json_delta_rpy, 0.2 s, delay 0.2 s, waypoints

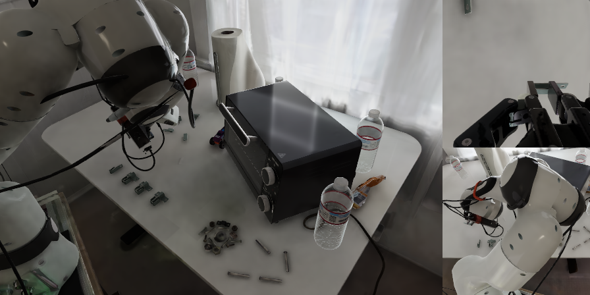R 310 370 67, -38 62 -69, -21 66 72, 21. Camera 190 -541 647, 35 70 -62, 86 -51 -9

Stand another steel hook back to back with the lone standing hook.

{"arm": {"position": {"x": -21.6, "y": -45.6, "z": -2.0}, "rotation": {"roll": -9.6, "pitch": 11.9, "yaw": -20.2}, "grip": 0.00}}
